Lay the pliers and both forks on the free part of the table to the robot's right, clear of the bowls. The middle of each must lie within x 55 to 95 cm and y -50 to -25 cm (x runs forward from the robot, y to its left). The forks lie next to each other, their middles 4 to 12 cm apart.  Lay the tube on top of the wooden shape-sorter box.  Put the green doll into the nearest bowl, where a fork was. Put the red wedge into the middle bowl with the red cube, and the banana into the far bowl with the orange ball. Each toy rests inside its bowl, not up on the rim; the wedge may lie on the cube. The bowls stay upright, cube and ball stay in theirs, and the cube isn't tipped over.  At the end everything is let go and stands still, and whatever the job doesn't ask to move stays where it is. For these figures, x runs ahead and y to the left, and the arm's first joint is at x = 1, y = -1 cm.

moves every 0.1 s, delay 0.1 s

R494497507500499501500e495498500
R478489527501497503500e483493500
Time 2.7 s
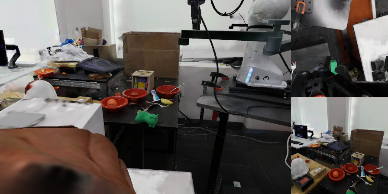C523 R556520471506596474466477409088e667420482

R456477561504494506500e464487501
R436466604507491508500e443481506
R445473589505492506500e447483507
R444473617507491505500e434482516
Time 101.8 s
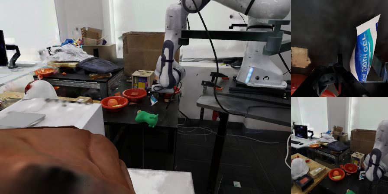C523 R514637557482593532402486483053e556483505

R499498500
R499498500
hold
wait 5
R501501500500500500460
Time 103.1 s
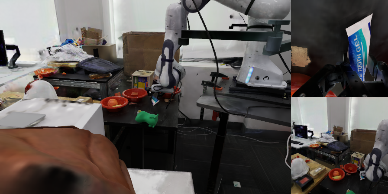C523 R514636557482593532402486483034e556483505

R500500500500500500466
R500500500500500500467
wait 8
R508493496
R516485491
R516477491
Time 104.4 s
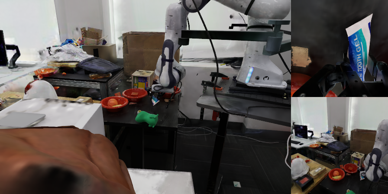C523 R515636557482593532402487484034e557482505

R514470492
R508463495
R505459497
R502455500
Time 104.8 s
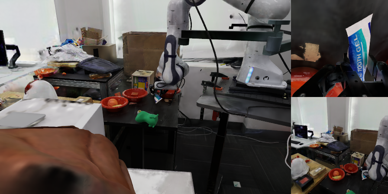C523 R518630555482593531402487483034e558475505

R502453501
R502452503
R503453504
R503453504500500498490
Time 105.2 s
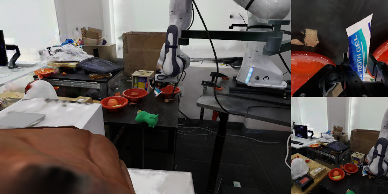C523 R518617555480593531403485482034e562465504

R502453503
R501454503
R500454504500500499490
R496458507
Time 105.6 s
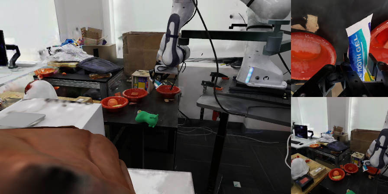C523 R517605557480593531403486481034e566454502

R493461511500499499490
R487467521499498499490
R482472529499497499490
R477479537500496499490
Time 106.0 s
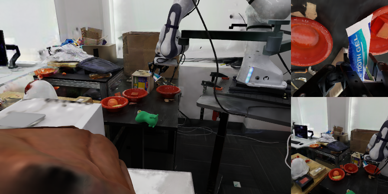C523 R516595561480593531403486479034e571447501

R472485543500495500490
R475491536500496500490
R475495538500495500490
R473498539500494500490
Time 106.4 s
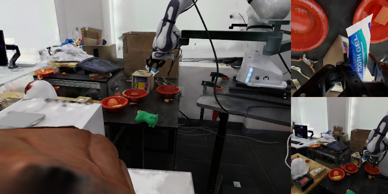C523 R511590571479593530404487475034e573445506

R475501529499495500490
R476503533500495500490
R476504535500495500490
R476506539500494500490
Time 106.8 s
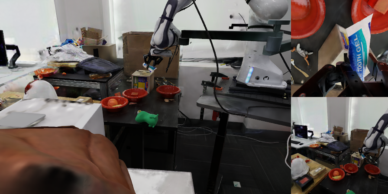C523 R507587580477593528406486470034e575446513

R475506543500493500490
R476507545500493500490
R476507545500493500490
R476508543500493500490
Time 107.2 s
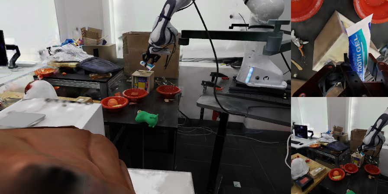C523 R504587590476593527408486464034e576448520

R476509539500493500490
R478510530500494500490
R480513526500495500490
R482515521500496500490
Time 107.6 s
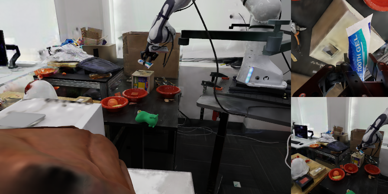C523 R501586602474593525411486457034e578452529

R484516519500496500490
R486515516
R489515510
R491516505
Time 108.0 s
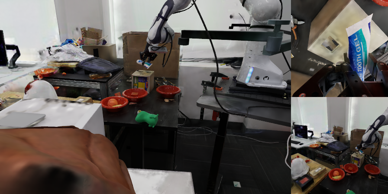C523 R499588606473593524412486454034e578454532

R492516501
R493517500
R494516500
R494514501
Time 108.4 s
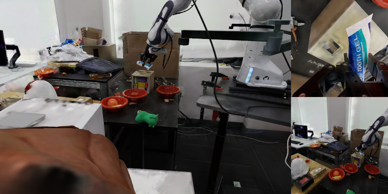C523 R499590606473593523413486454034e578456533

R493512503
R492509504
R492508504
R492507504
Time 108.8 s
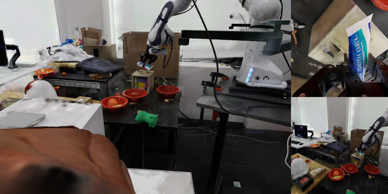C523 R500592605474594523413487453034e577457534

R492507504
R492507504
R493506504
R495504503
R497502502
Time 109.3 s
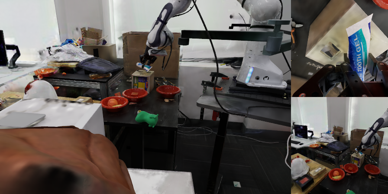C523 R498593606473593523413486453034e577458534

hold
R500498500
R501497499
R501498498
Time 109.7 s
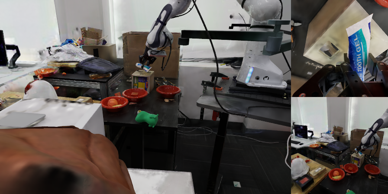C523 R498594607472593524413486453034e576460534

R502498498
R502498498
R502498498
R502498498
R502498498
R502498498
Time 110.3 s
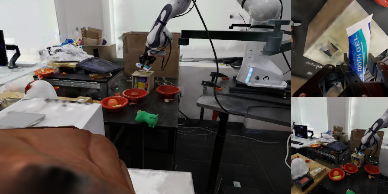C523 R497594607472593524413486453034e576460534

R502498499
R502498499
R503498499
R503499499
R503499499
R502500499
hold
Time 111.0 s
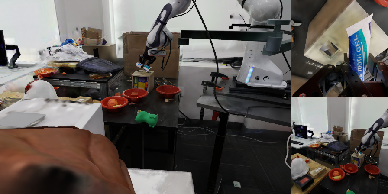C523 R498594606473593524413486454034e576459534

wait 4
R499508502
R498513505
R497518506
R496519507
R495521508
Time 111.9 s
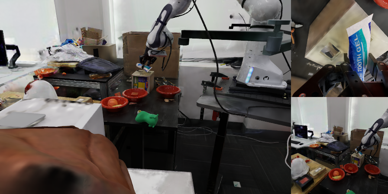C523 R499595606473593524412487454034e576460534

R494520509
R493519509
R492517509
R494512508
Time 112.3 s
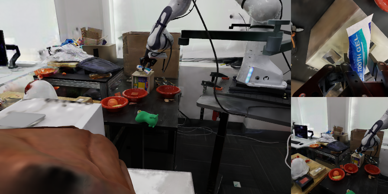C523 R499598605474594523412487454034e575461535

R495507507
R496505506
R496504506501500502522
R496505506501500502522
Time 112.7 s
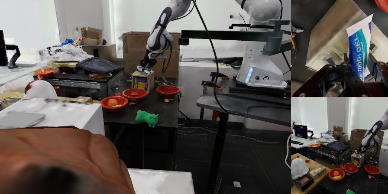C523 R499599605474594523412487454034e575462535

R496505506501500502522
R496505506501500502515
R497505505501500502506
R497505505
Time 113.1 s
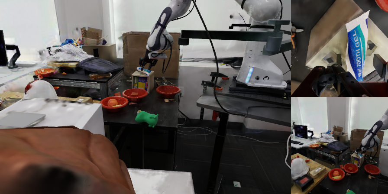C523 R499599606474594523412487454056e575462535

R497506504
R497506503
R496505502
R496503502
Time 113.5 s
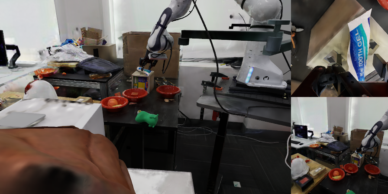C523 R499600606473593524412487454056e575463536

R496501502
R497500501
hold
hold
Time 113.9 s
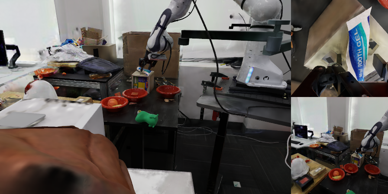C523 R498600607473593524412486454056e575464536

hold
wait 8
R508489494
R515478488
R517466484
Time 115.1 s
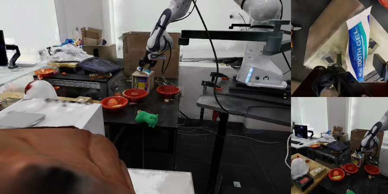C523 R498600607473593524413486454056e575463536

R519456481
R509453480501499499500
R500454479501498499500
R487467476502496498506
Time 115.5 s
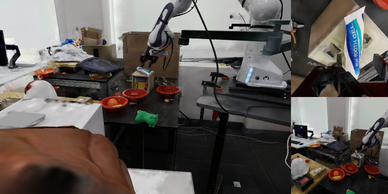C523 R500591605472593525413486453056e577457533

R478481473503496497506
R472493473503496496505
R468500475503496496500
R465506478504497496500
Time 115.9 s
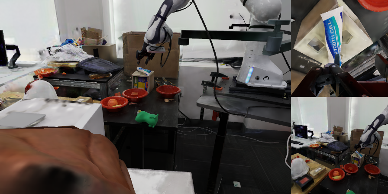C523 R492585597471592526416488447062e575453526

R465512482504497496500
R467518483505497496500
R469521482505497496500
R470523482505497497500
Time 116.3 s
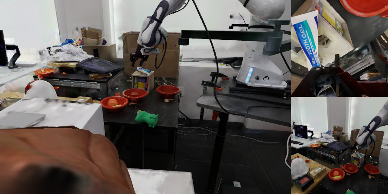C523 R483587589472592527419492442062e569457519

R471523482505497497500
R471522483506497497500
R471521483506497497500
R470521483506497496500
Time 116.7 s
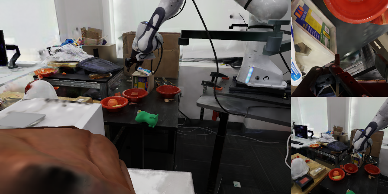C523 R475594582472592529421496438062e564464513

R470521482506497496500
R470521482506497497500
R471522482506497497500
R472522481506496497500
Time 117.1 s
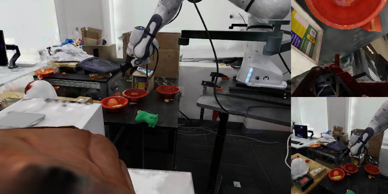C523 R467600574473591531424500434062e559472507

R472523482506496497500
R472522482506497497500
R474520485506497497500
R479516489505498497500
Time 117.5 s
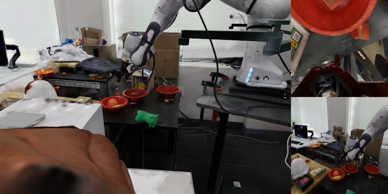C523 R461606568473591532428503431062e557479502

R482514493505499498500
R485513497505500498500
R488512499504500498500
R489511500504500498500
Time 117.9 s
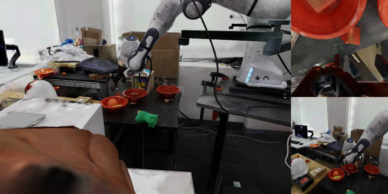C523 R456611563474591534430507429062e555487499

R491508501504500499500
R495506503503501499500
R498506504503501499500
R500507505503501499500
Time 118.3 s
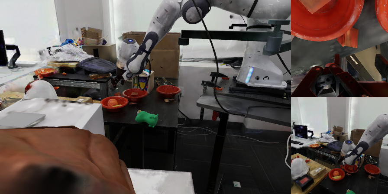C523 R454614562474590534431508428062e555491499

R501507505503502499500
R500506505503502500500
R499503504
R498500504
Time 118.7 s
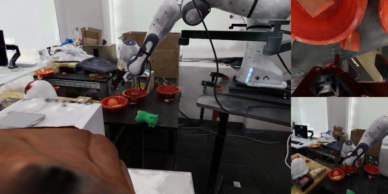C523 R455617562475590535431508428062e555492499

R497498504
R497498504
R497498503
R497499502
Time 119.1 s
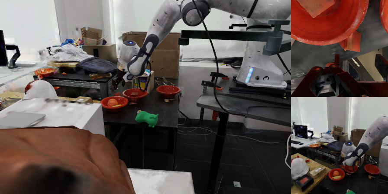C523 R455617562475590535431509428062e555493499

R498500501
hold
hold
hold
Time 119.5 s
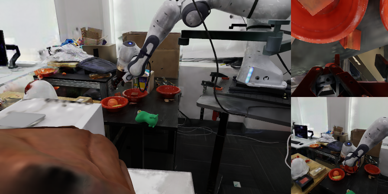C523 R454617563475589537430510429062e555494498

hold
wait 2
R496511505
R491522510
R489531514
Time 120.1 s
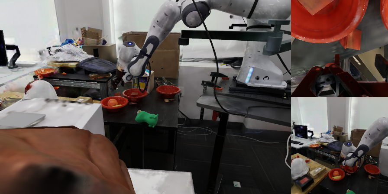C523 R454617563475589537430510429062e555495499

R489535516
R490530514
R490526512
R489521509
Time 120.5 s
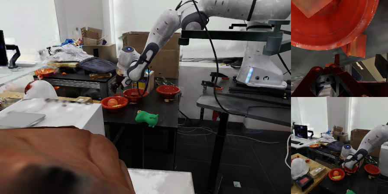C523 R453626567475589538430511429062e556505502

R490516508
R491513507
R493511507
R494510507
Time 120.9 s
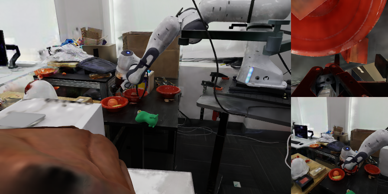C523 R451631568475589537430510429062e558513506

R495510507
R495508507
R498505506e506511514
R500501504e503502511
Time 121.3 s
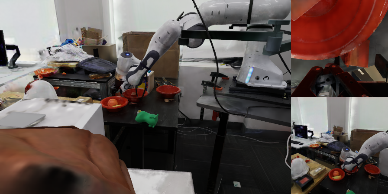C523 R450633569475589538430510429062e559518508

R500500503
R500498502
R499497501
R499497500
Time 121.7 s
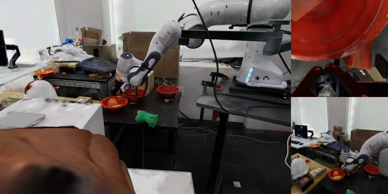C523 R450634570475589539430512429062e560519509

R499497500
R499497500
R499497501
R500497501
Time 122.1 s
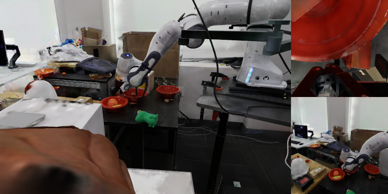C523 R450634570475589538430510429062e560519510

R500497500
hold
hold
R502501499
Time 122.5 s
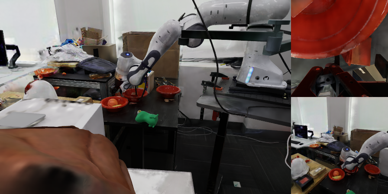C523 R449633570474589537429509430062e560518510

R503502500
R503501500
R503501500
R502501500
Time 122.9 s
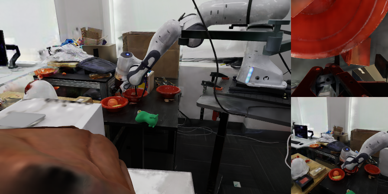C523 R449633570474589537430509429062e560518510

hold
hold
hold
R501501500499500499489
